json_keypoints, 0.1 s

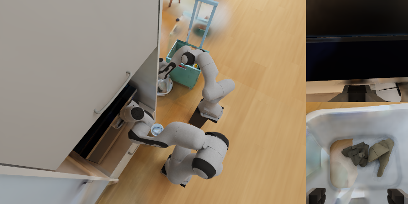R 588 -445 177, -4 9 -100, 86 51 1, 76. L 472 251 729, 55 -1 -83, 0 -100 0, 0. Camera 74 488 1789, 23 -36 -90, -85 -53 0
{"right": {"points": [593.4, -456.1, 296.2, 547.0, -469.9, 176.3, 629.7, -420.7, 177.3]}, "left": {"points": [405.3, 252.0, 829.3, 471.8, 241.4, 729.4, 471.9, 261.4, 729.4]}}

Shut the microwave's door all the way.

{"right": {"points": [594.6, -456.0, 294.2, 548.1, -470.9, 174.1, 632.1, -420.4, 175.3]}, "left": {"points": [397.7, 251.5, 831.1, 464.8, 241.5, 731.6, 464.8, 261.5, 731.6]}}
